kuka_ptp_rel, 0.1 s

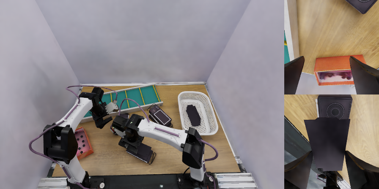R joints 61 111 99 -72 -2 -1, 167 14 131, 0 12 -99, 89 -46 -6, 62. L joints -11 107 89 -68 8 55, 343 245 115, 5 -15 -99, -91 -40 2, 86. Camera -66 -8 887, 62 -3 -78, -5 -100 -1

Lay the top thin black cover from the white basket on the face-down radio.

R: PTP_REL {A1 -0.02, A2 0.09, A3 -2.69, A4 2.58, A5 0.01, A6 0.08}
R: GRIP(49.2)
